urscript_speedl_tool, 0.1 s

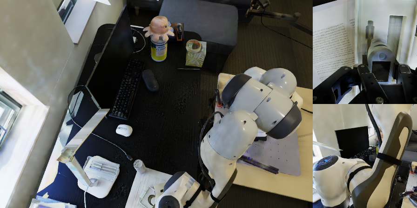R 43 1061 4, 0 100 0, -53 0 -85, 36. Camera 1102, 1 89 46, 100 -1 0

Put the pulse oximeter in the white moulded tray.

speedl(in_tool([0.000, 0.000, 0.000, 0.00, 0.00, 0.00]), a=5)
rq_move(254)
